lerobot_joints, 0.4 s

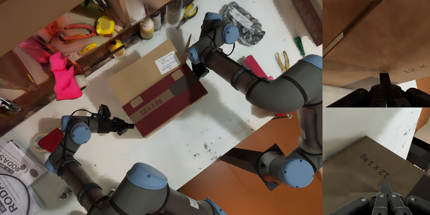R joints -89 -137 -80 -98 129 91, 553 -211 143, -56 61 -56, -71 1 71, 0. L joints -71 -138 -78 -109 61 106, 559 179 138, -51 -70 -49, -71 2 71, 0. Camera 430 92 1373, 10 -7 -99, -59 -81 0
{"right_j1.pos": -88.8, "right_j2.pos": -136.6, "right_j3.pos": -79.6, "right_j4.pos": -97.7, "right_j5.pos": 128.8, "right_j6.pos": 91.1, "right_grip.pos": 0, "left_j1.pos": -70.8, "left_j2.pos": -137.8, "left_j3.pos": -77.9, "left_j4.pos": -109.3, "left_j5.pos": 60.6, "left_j6.pos": 105.7, "left_grip.pos": 0}

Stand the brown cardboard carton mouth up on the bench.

{"right_j1.pos": -88.2, "right_j2.pos": -136.4, "right_j3.pos": -80.0, "right_j4.pos": -97.1, "right_j5.pos": 129.2, "right_j6.pos": 91.7, "right_grip.pos": 0, "left_j1.pos": -71.1, "left_j2.pos": -137.6, "left_j3.pos": -78.3, "left_j4.pos": -109.0, "left_j5.pos": 60.3, "left_j6.pos": 105.4, "left_grip.pos": 0}
